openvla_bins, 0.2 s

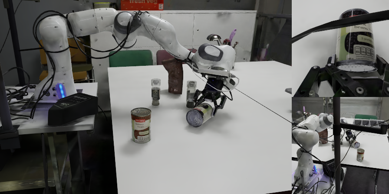R 251 70 1026, -41 86 -29, -81 -20 55, 74. Camera 465, -1 -93 -36

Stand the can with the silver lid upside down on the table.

119 111 125 144 129 115 98
